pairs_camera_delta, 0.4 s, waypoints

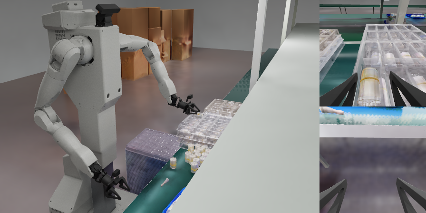R -197 479 1625, 81 52 -26, -46 30 -84, 90. L 278 39 2184, 85 40 -34, -47 30 -83, 56. Base. Camera 955, 0 -94 -34

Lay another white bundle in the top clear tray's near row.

R: position x=+0 y=+0 z=+0 rotation rx=+0.0 ry=-0.2 rz=-0.3 grip=-1 | L: position x=-11 y=-16 z=-22 rotation rx=+3.8 ry=-1.3 rz=+3.8 grip=+8 | base forward=+0 left=+0 turn_left=+0.0
